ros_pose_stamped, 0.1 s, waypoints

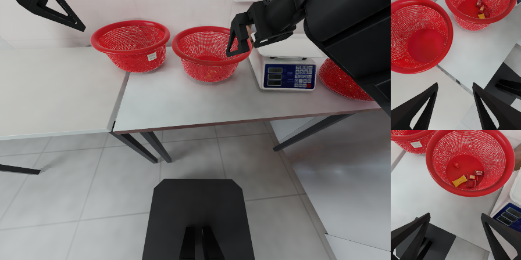R 570 -109 200, 51 28 -81, 49 -87 0, 99. L 593 331 244, 36 -36 -86, -72 -70 0, 66. Base. Camera 221 25 348, 49 0 -87, 1 -100 1
right_pose: {position: {x: 0.5701, y: -0.1088, z: 0.1996}, orientation: {x: -0.921, y: -0.241, z: -0.296, w: 0.075}}
right_gripper: {position: 0.0993}
left_pose: {position: {x: 0.5927, y: 0.3308, z: 0.2438}, orientation: {x: 0.889, y: -0.375, z: 0.243, w: 0.101}}
left_gripper: {position: 0.0657}
base: {forward: 0.0000, left: 0.0000, turn_left: 0.000}

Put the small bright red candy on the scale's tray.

right_pose: {position: {x: 0.5703, y: -0.1095, z: 0.1999}, orientation: {x: -0.920, y: -0.241, z: -0.301, w: 0.074}}
right_gripper: {position: 0.0990}
left_pose: {position: {x: 0.5926, y: 0.3309, z: 0.2439}, orientation: {x: 0.888, y: -0.377, z: 0.244, w: 0.101}}
left_gripper: {position: 0.0650}
base: {forward: 0.0146, left: -0.0052, turn_left: 0.010}
